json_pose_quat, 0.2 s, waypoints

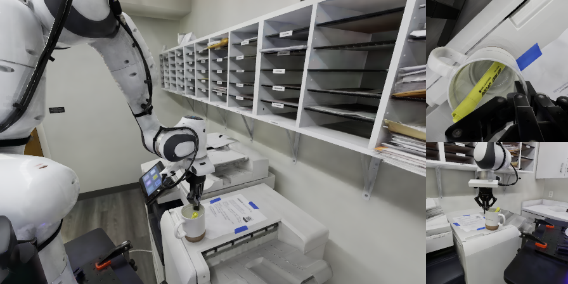R 466 37 104, 0 1 -100, 89 46 0, 8. Camera 11 -466 592, 70 64 -32, 68 -74 0
{"arm": {"position": [0.466, 0.037, 0.104], "rotation": [0.004, -0.520, -0.854, -0.003], "gripper": 0.008}}

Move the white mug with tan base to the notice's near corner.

{"arm": {"position": [0.469, 0.036, 0.105], "rotation": [0.003, -0.517, -0.856, -0.004], "gripper": 0.000}}
